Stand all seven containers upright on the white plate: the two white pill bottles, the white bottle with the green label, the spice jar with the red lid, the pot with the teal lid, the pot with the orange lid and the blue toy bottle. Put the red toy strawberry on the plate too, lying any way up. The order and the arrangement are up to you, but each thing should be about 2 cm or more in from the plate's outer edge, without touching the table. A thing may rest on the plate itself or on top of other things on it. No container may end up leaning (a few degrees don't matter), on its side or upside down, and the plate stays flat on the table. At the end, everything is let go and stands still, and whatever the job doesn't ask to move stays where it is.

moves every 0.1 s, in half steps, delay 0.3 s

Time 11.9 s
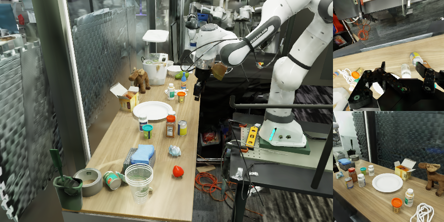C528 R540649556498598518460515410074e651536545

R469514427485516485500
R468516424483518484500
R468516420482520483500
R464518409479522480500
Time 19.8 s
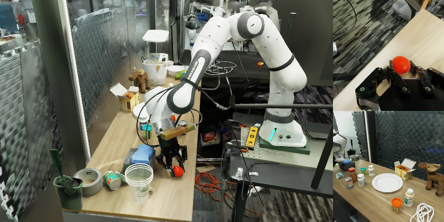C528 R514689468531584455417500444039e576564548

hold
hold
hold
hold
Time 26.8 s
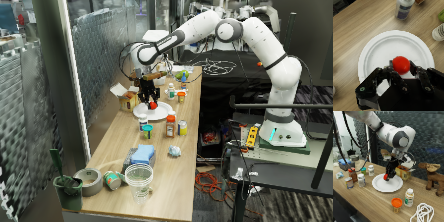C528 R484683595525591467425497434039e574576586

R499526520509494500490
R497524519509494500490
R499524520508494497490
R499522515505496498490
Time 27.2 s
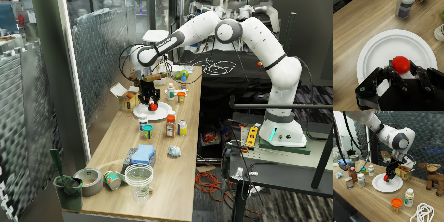C528 R484684595525591467425497434039e574576586

R497516510
R493508505
R492500503
R493496501
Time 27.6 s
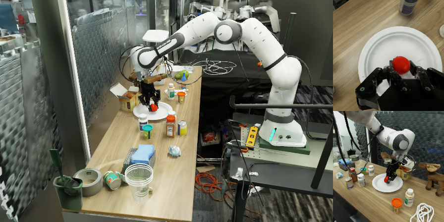C528 R485687597527592470426499433039e573577586

R497496501
hold
hold
R504500500
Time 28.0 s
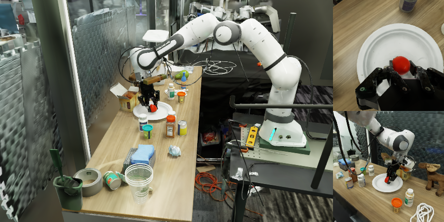C528 R483687598526592471426499432039e573578586

R504500497
R504498497
R504498497
R504498497
R503498499
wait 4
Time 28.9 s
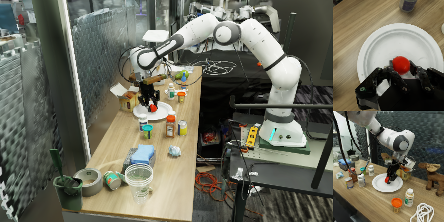C528 R484688598527592471426500433039e572578586

R501500498
R501504498
R501504498500500500522
R501504498500500500522
R501502498500500500522
R501502498500500500515
R495474504500500500506
R490446511
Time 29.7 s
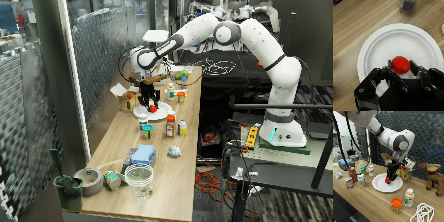C528 R484688598527592471426500433055e572578586

R483420516
R480404521
R494408515
R511416508
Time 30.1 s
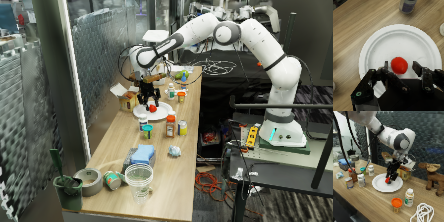C528 R483683599527592471426500432061e573578586

R534438518505502503500
R549452531506502506500
R571470545511504508518
R586484556516504513518
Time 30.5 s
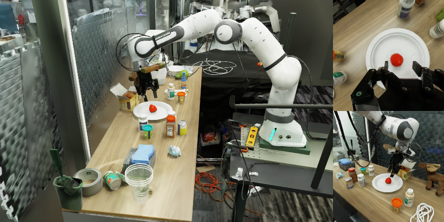C528 R481671602526592471426500432061e575575586

R592492557519504515515
R601496553521502516506
R605500549523502517500
R609502546523502517500
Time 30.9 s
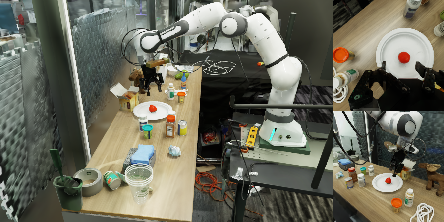C528 R488668610521594475424500435079e581566586

R591498530518502514500
R591500530518502514500
R588504535519502515500
R593508542523502517500
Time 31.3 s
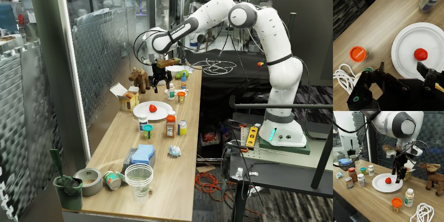C528 R500669619514597483423500436079e590557584

R578504532518502514500
R576504527516500513500
R567502524514500512500
R562504524512500511500
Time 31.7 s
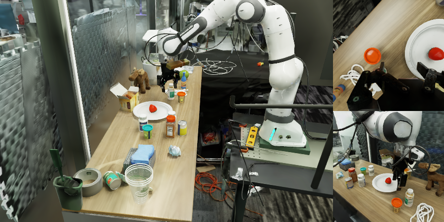C528 R509672625508599490421501438079e598550582

R557502521511500510500
R546500515510500507500
R539500512510498507500
R532500508508498506500
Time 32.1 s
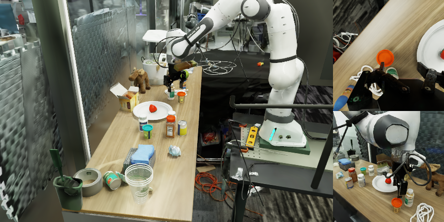C528 R516673630504600495421500439079e602547581

R530502507508498506500
R529502509506498506500
R528502510507498504500
R527502510507498504500
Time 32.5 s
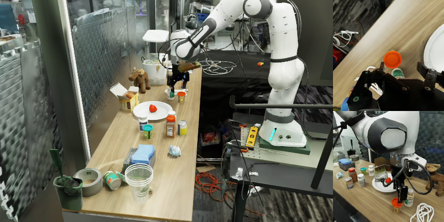C528 R520675631502600496420500440079e604546581

R523500508506498506500
R519496503506498506500
R517494502504498505500
R513490500505498503500
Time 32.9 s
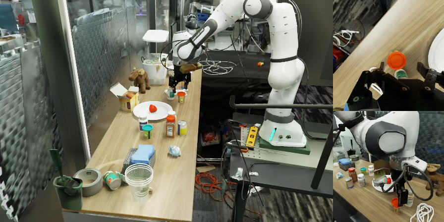C528 R522676633502600497420500440079e605546581

R513490500505498503500
R512490499505498503500
R512490499
R512492499
R510494498
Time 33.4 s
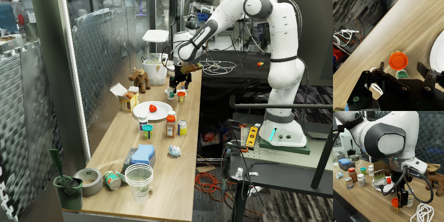C528 R522677633502600498420500439079e605546581

R507496499
hold
hold
R497502501
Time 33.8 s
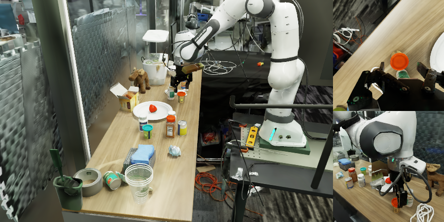C528 R524675633501600500421500439079e607545580

R496504503
R496504503
R496504503
R497504501
R497502501
R497504501
R497502501
R497502501
R497502501
R497502501
R497502501
R497502501
R495502502
R495500502
R495500502
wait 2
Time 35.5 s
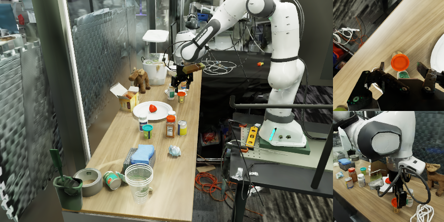C528 R524676633501600500421500439079e607544579

hold
hold
R497510501
R495518502
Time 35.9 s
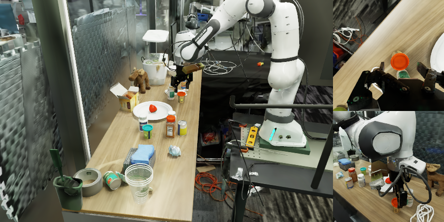C528 R524675633500600500421500439079e607545580

R492524503
R492522503
R495520502
R498518499
R501516498
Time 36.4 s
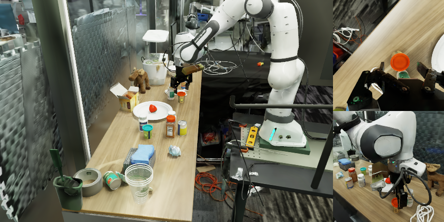C528 R523678633501600500421500439079e605546581

R502518496
R504516497
R504512497
R504506497
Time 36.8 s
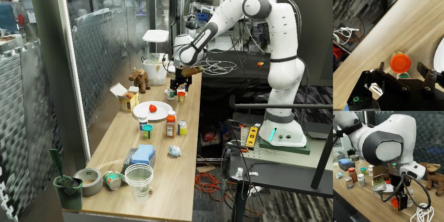C528 R523681633501600500421500439079e604547582

R504502497
R504500497
R504500497500502500460
R505500496500502500460
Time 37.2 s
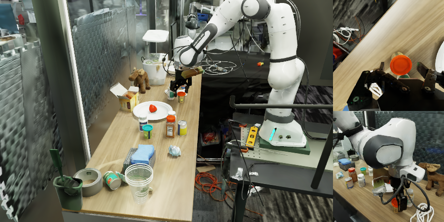C528 R523682633501600500421500439079e603547582

R505500496500500500460
R505500496500500500460
R504500497500500500460
R504500497500500500460
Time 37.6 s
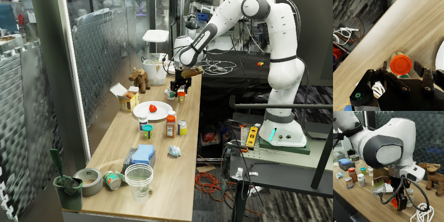C528 R523682633501600500421500439054e603547582

R504500497500500500460
R504500497500500500460
R504500497
R504500497
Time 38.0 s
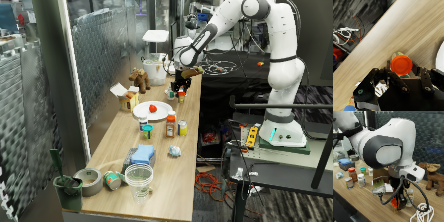C528 R523682633500600500421500439051e603547582

R504500497
R504500497
R504500497
hold
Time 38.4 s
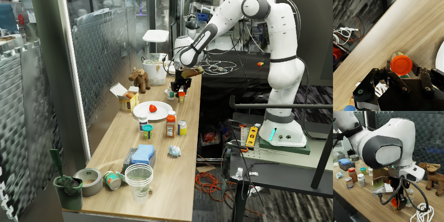C528 R523682633500600500421500439051e604547582

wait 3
R507480495
R513460489
R492440476
R469420464
R446420449
R430428440
R422438438
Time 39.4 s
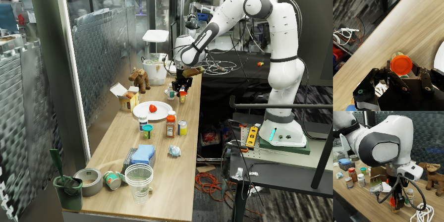C528 R524678631501600500421501439051e606545579

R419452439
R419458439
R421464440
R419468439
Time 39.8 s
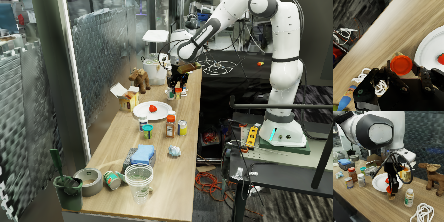C528 R515670621500600501421501439051e607543575

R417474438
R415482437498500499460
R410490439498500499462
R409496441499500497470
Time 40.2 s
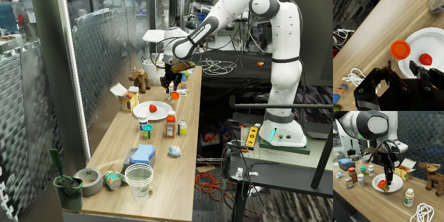C528 R506665610500600500421500439038e605544572

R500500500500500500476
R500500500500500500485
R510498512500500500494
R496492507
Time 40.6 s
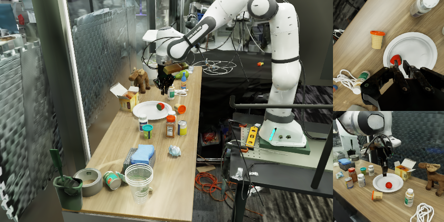C528 R498664600499600500421500439006e602545571

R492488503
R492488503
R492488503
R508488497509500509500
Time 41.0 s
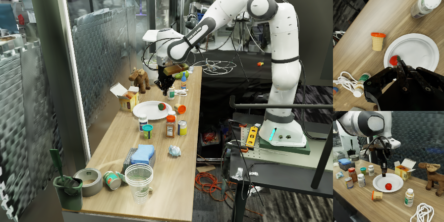C528 R500665601500600500420500440000e602545571

R524488492518500514500
R544496485527504521540
R558500476534506525540
R565502471540508528540
R567504472539510529540
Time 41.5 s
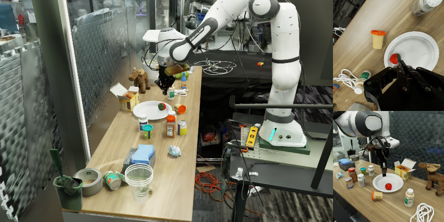C528 R501665602495600507420500440003e605543569

R565504475539510529540
R560504480538510531540
R557506482538510531537
R551508484537510533528
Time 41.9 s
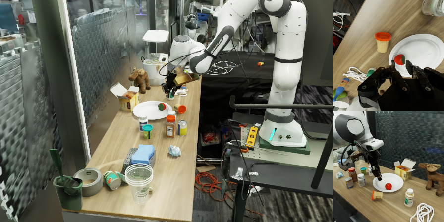C528 R509667598482594530418503443038e613539564

R546510486533510531520
R541512490529510527511
R532508494525510520500
R520500497520508517500
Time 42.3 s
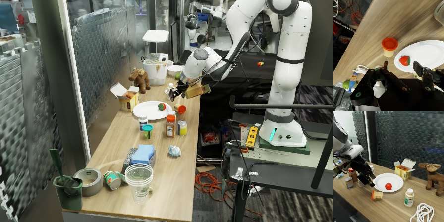C528 R518670595470583548416501445072e618537562

R509498500516506513500
R504500502512504511500
R500502504510504507500
R498504504508504506500
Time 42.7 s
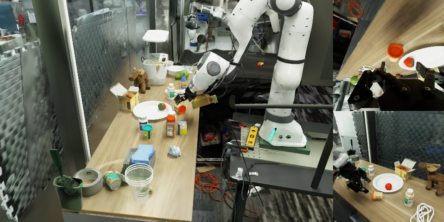C528 R523673594466575556415500448075e619537560

R497508501509502505500
R497512501509502505500
R495510502507502504500
R490508502
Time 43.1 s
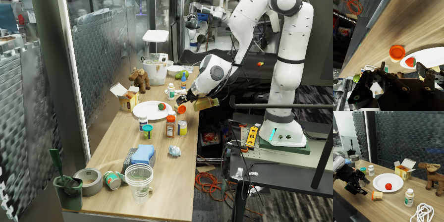C528 R525674594464572559414499449075e619537560

R487506502
R486504504
R486504504
R486504504
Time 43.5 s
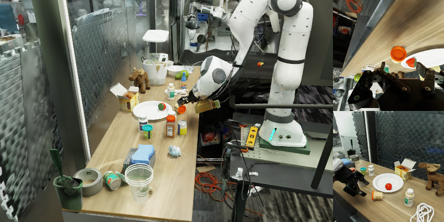C528 R526675593464571560414499449075e618537559

R486504501
R486502501
R487502500
R490500502
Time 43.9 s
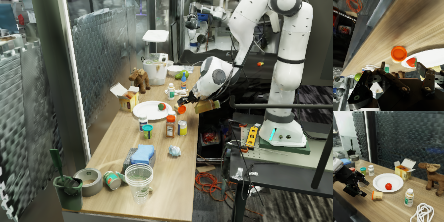C528 R526675594464570561414499450075e618537560

R496500500
hold
hold
hold
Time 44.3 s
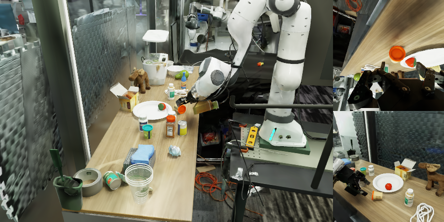C528 R524675594463570561414499450075e616538560

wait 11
R498512508
R494526515498502499500
R491538522498504499500
R488550527499506497500
R484544526499506497500
R481542528
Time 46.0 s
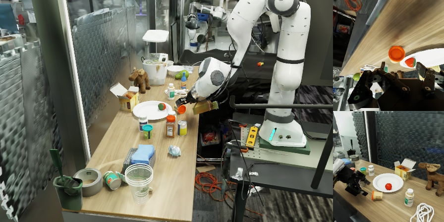C528 R524677594464570562413499450075e614538561

R481538528
R481536531
R486530527
R487528525
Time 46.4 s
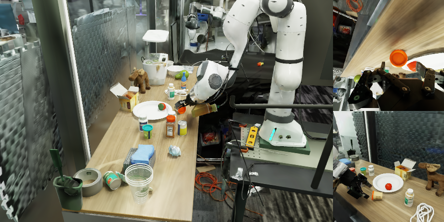C528 R523681596465570562413500451075e610540562

R488526523
R487526525
R487528525
R487528525
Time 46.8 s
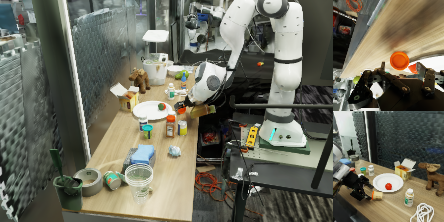C528 R522683598465570562413500451075e607541564

R489524521
R491520518
R492516516
R493514514
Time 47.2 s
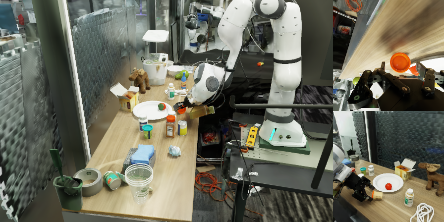C528 R521685600465570562413500451075e605542565

R495512513498502499460
R496510507498500499460
R499506502497500501460
R499502497497500501460
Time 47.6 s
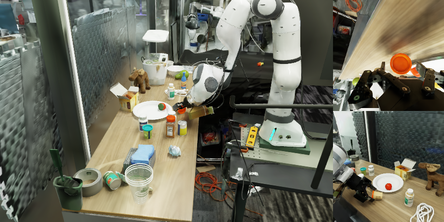C528 R520687601466570563412500452072e603543565

R500500496497500501460
R502500496498500499460
R502500496498500499460
R502500496498500499460
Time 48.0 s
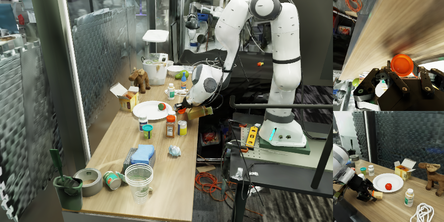C528 R520687602466570563412500452050e602544566

R502498496
R502498496
R502498496
R502498496
R504498497
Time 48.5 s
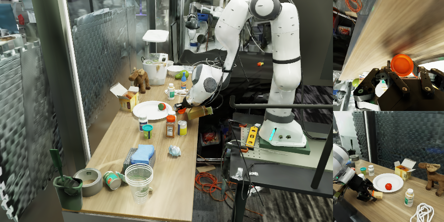C528 R520687602466570562412499452050e602544566

R504498497
R504498497
R504498497
R503498499
R504498500
R504498500
hold
R511478497
R518456496
R511422497498500499490
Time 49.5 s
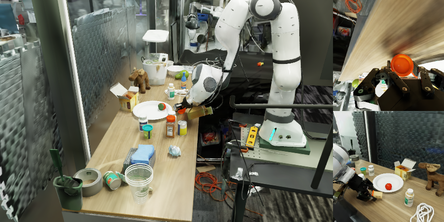C528 R520687601466571562412499452050e603543566

R500394500498498499490
R483392502485498494490
R470402505475498487490
R469424506465498481490
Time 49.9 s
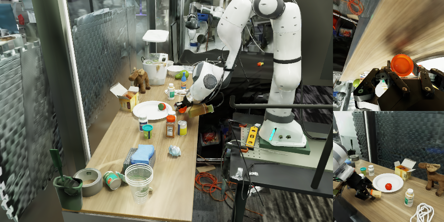C528 R520682600468573560412500452050e608541565

R464444508461498479490
R463462505459498479490
R464476504458498476490
R466486500457496475490
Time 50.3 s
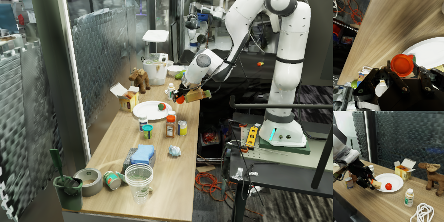C528 R516669598474585546412499453050e617538563

R467492498456496472490
R468498497458496469490
R464504490456496468490
R461508488454496467490
